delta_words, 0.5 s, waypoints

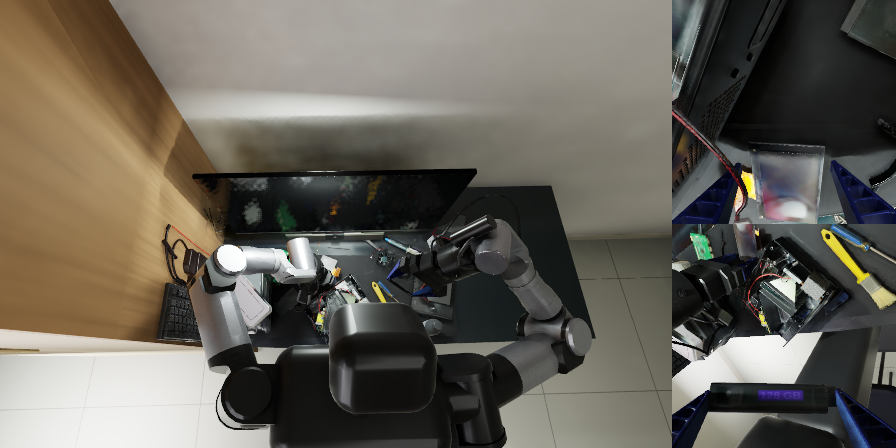R 186 935 189, -56 82 -9, 78 49 -40, 93. L -55 1228 277, 13 99 1, -92 12 37, 70. Camera 1253, 0 93 37, 100 0 0

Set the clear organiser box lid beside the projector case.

R right 0 close 41 L left 5 up 103 away 5 tipaway 1 ccw 1 tipleft 1 open 11
